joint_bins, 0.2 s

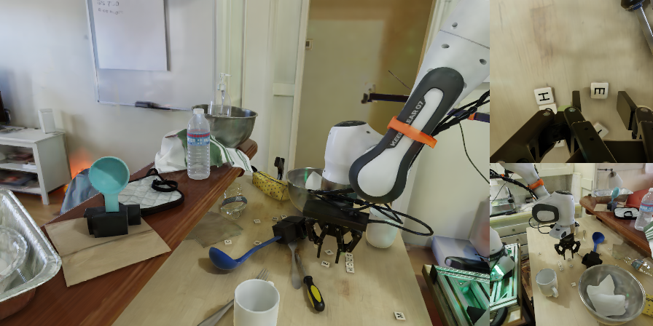R joints -4 0 -12 -159 1 159 83, 372 -107 29, 0 0 -100, 98 -18 0, 42. Camera 416 598 514, 24 -91 -34, -96 -27 4

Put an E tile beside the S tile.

128 129 128 128 129 129 127 121
